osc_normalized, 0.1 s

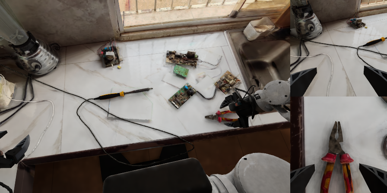R 219 -391 32, 4 34 -94, 99 -11 0, 73. L 256 411 200, 74 -30 -60, -37 -93 0, 90. Camera 97 6 733, 37 -7 -92, -19 -98 0

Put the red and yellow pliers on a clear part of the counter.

[0.004, 0.001, -0.011, 0.000, 0.000, 0.000, -0.61, 0.000, 0.000, 0.000, 0.000, 0.000, 0.000, -1.00]
